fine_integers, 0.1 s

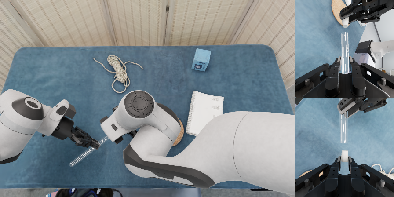R 427 118 130, 10 25 -96, 72 65 25, 18. L 348 220 125, -25 -73 -63, -50 -46 73, 19. Camera 226 0 867, 40 4 -92, 7 -100 -1
42679,11768,12994,-12398,-28488,-4299,1776,34836,21981,12465,21332,-7334,68,1871

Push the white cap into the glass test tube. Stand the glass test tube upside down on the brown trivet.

42565,11783,12715,-12384,-28398,-4241,0,34836,21981,12465,21334,-7345,62,19
